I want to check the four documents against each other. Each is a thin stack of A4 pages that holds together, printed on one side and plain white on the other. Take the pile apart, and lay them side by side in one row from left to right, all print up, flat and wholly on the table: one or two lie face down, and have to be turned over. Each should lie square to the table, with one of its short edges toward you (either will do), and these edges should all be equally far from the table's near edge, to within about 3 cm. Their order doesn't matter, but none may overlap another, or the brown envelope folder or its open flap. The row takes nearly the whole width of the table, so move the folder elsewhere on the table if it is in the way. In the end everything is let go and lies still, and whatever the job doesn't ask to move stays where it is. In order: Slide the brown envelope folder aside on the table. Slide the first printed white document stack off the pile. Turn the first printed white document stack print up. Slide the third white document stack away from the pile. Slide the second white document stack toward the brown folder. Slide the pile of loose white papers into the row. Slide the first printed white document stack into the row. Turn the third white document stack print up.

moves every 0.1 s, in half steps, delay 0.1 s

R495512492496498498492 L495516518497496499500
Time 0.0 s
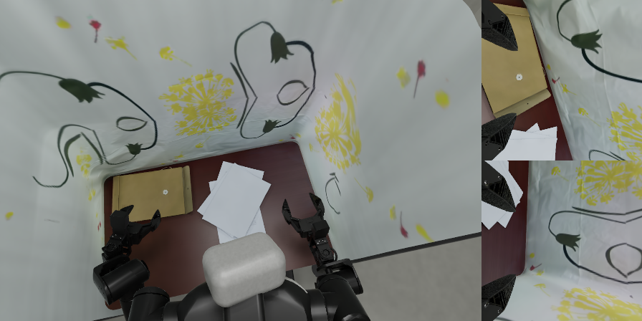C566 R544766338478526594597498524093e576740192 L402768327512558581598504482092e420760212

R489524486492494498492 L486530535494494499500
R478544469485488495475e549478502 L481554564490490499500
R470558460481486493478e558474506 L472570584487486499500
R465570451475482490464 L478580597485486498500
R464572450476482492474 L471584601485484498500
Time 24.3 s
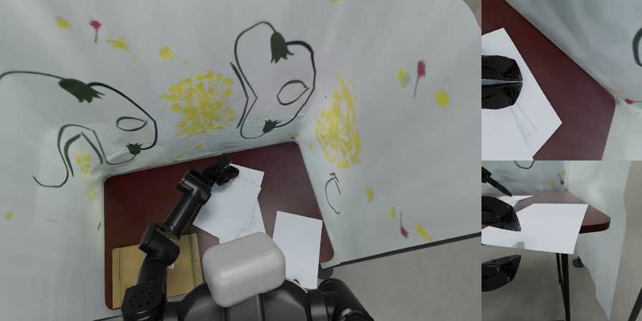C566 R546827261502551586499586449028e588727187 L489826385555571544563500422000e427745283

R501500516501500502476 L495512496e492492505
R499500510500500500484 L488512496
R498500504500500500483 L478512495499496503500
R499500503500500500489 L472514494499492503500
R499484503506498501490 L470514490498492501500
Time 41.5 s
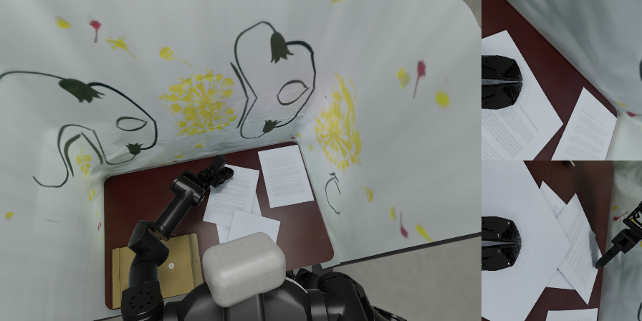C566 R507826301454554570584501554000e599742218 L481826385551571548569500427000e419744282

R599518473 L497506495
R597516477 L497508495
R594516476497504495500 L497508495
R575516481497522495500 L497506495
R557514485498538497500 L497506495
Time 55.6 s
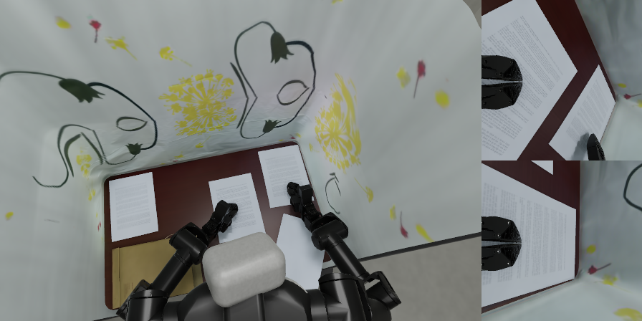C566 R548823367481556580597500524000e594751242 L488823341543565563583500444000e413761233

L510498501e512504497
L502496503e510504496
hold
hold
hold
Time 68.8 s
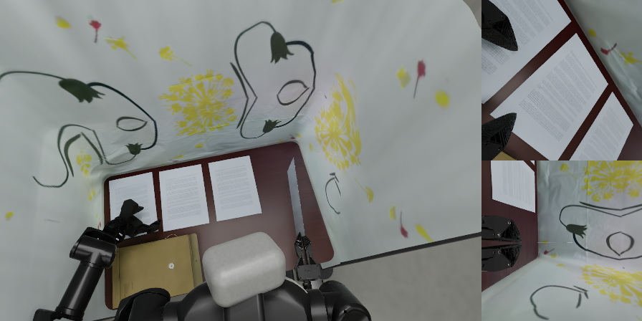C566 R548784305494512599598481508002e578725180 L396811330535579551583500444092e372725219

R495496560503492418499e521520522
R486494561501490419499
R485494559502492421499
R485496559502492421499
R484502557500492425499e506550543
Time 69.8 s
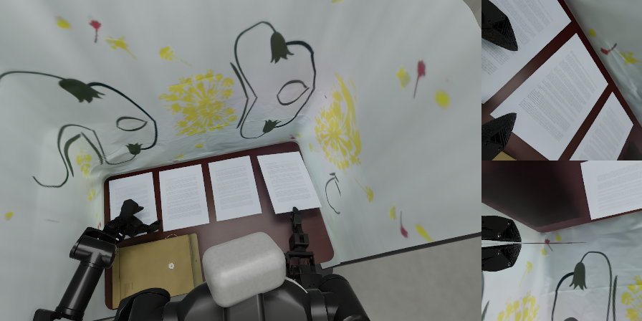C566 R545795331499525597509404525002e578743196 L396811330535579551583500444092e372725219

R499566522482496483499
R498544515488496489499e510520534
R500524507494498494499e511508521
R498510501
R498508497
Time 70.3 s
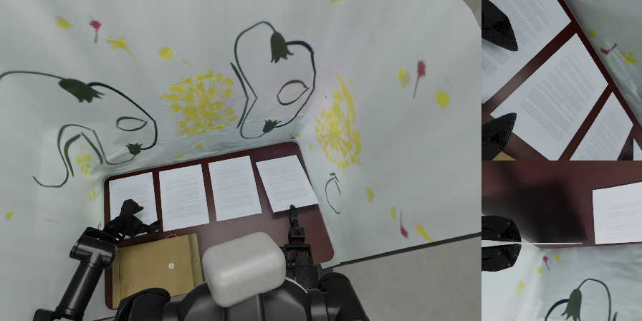C566 R545804335500534594500406534002e579748203 L396811330535579551583500444092e372725219

R498508497
R498508497
R500506496
R501504497
R499504498
R499504498
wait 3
R500514500494500501508
R500526500488500500500
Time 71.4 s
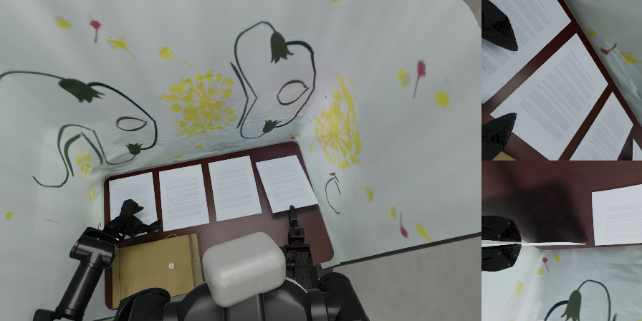C566 R545807334500536593500407536003e579749204 L396811330535579551583500444092e372725219

R499544503481500500500
R498554504477500500508
R498556504477500500500
R498550504478500499508
R498540504481500500500
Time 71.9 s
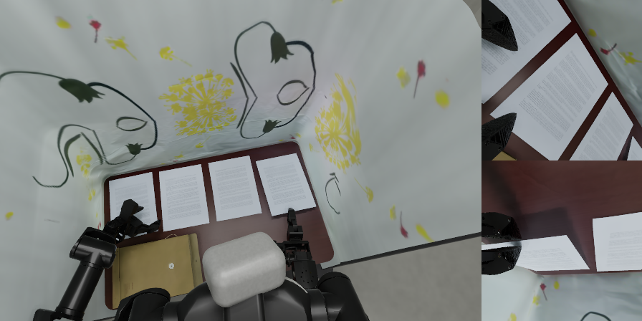C566 R545820334500554584500416554010e578751208 L396811330535579551583500444092e372725219

R498532504486500500508
R498522504490500499500
R498516501493500500508e508504516
R499506503e509502511
hold
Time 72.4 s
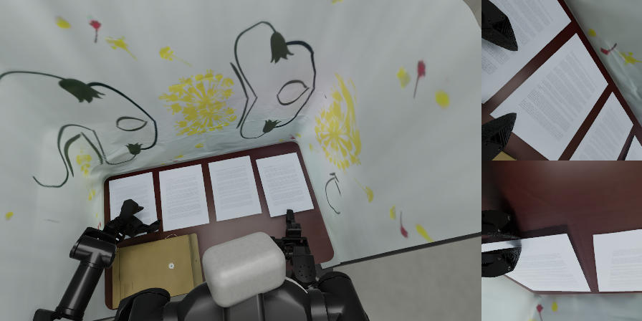C566 R545826334500562579500421562013e578753212 L396811330535579551583500444092e372725219

R499496503
R499496503
R499496503
R499496503
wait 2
R500498507
R497498511
R494500520
R490500525500502500500
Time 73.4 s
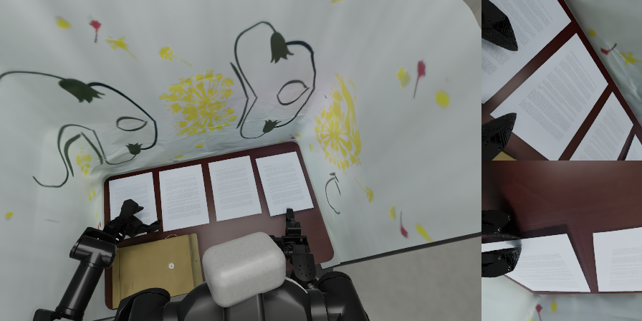C566 R544826336500562579500421562013e578754214 L396811330535579551583500444092e372725219

R491500522
R493500516
R499500510497502499500
R500500507493502500500
R499498503488500500514e513502520
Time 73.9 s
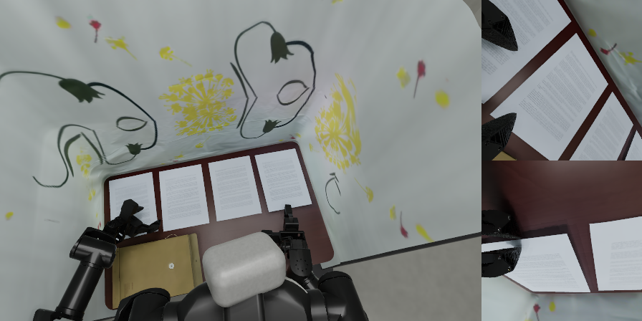C566 R543826339501564577501423564014e576756217 L396811330535579551583500444092e372725219

R499494503487500501511e517502523
R499490491487500501517
R498492475487500501512
R499476468493504504511
R500462462497506507506
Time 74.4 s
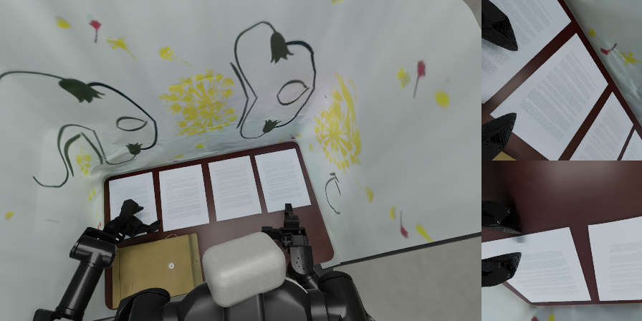C566 R543822335501572569503431572034e579754216 L396811330535579551583500444092e372725219

R505444464503512519509
R515430467508518528508
R531426466508522540517
R535428466508524550514
R541442474506520539516
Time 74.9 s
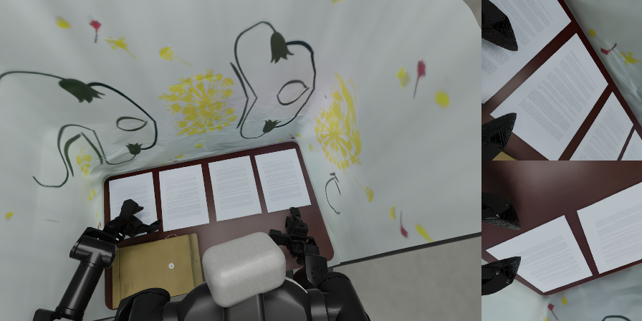C566 R545807327490568573534434566050e582748205 L396811330535579551583500444092e372725219

R534458479506514529510
R521480489504508514506
R516496495
R504498500
hold
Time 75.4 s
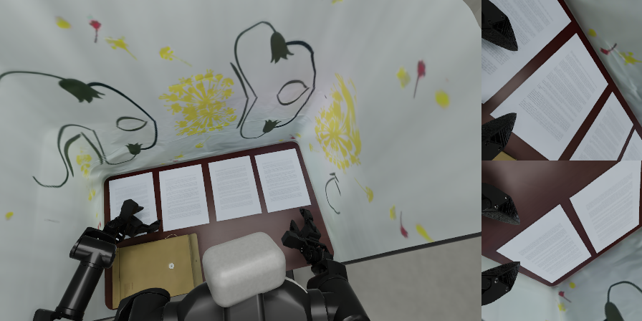C566 R549802325486564575546437562059e583741196 L396811330535579551583500444092e372725219

hold
hold
hold
hold
hold
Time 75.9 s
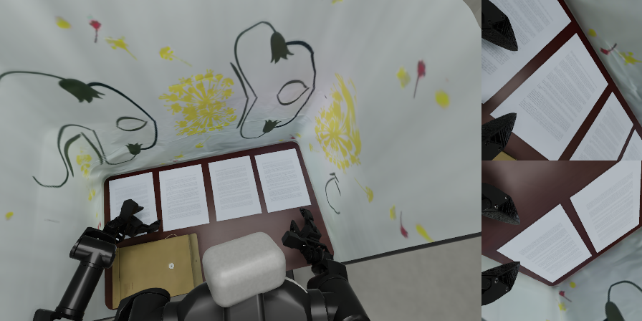C566 R549802325486564575547437562059e583741196 L396811330535579551583500444092e372725219

hold
hold
hold
hold
hold
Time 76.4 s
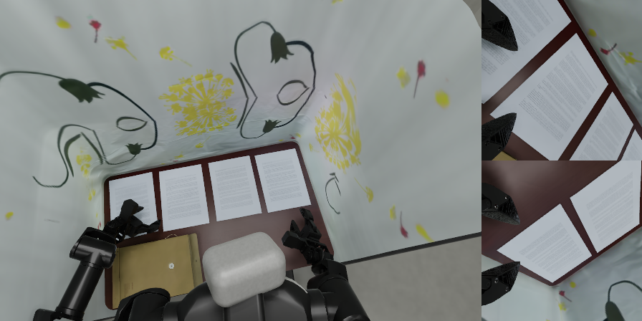C566 R549802325486564575547437562059e583741196 L396811330535579551583500444092e372725219

done
